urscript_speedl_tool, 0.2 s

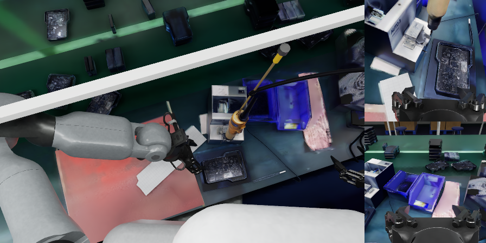R 490 857 165, -27 57 78, 94 0 33, 89. L 64 1003 178, 52 85 4, 33 -16 -93, 89. Camera 1073, 0 96 29, 100 0 0

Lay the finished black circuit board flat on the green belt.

speedl(in_tool([0.000, 0.000, 0.000, 0.00, 0.00, 0.00]), a=5) # right
rq_move(0) # right
speedl(in_tool([0.077, 0.110, 0.104, 0.18, -0.32, 0.45]), a=5) # left
rq_move(0) # left
